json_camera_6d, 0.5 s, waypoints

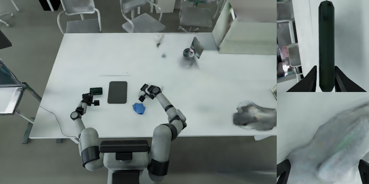R 90 10 1370, 5 24 97, -76 -63 19, 90. L -390 19 1327, 23 -55 80, -9 81 58, 22. Camera 1193, 1 -53 -85
{"right": {"position": [0.090, 0.010, 1.370], "rotation": [-0.652, 0.744, -0.147, -0.757, -0.625, 0.192], "gripper": 0.090}, "left": {"position": [-0.390, 0.019, 1.327], "rotation": [0.969, 0.209, -0.134, -0.095, 0.810, 0.579], "gripper": 0.022}}

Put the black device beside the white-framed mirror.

{"right": {"position": [0.065, 0.002, 1.367], "rotation": [-0.651, 0.746, -0.140, -0.757, -0.626, 0.187], "gripper": 0.090}, "left": {"position": [-0.391, 0.022, 1.336], "rotation": [0.969, 0.214, -0.121, -0.150, 0.906, 0.396], "gripper": 0.068}}
